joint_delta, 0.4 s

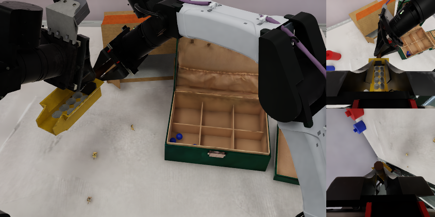R joints 41 124 110 -37 -30 75, 330 138 174, 8 73 -68, -36 -61 -71, 18. L joints -27 59 48 -18 5 1, 293 151 216, 76 -45 -47, -50 -87 1, 31. Camera -246 -5 699, 67 0 -74, 1 -100 1

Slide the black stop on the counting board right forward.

R500500500499499499487 L500499500498492500476
